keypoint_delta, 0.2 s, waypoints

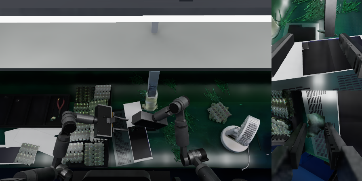R -10 1028 302, -57 82 -6, 82 57 0, 19. L -53 1011 317, 83 55 4, 5 -1 -100, 51. Camera 1169, 0 89 46, 100 0 0

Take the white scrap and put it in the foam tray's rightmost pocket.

R500500500516511500484489500 L507498493495503486503502496
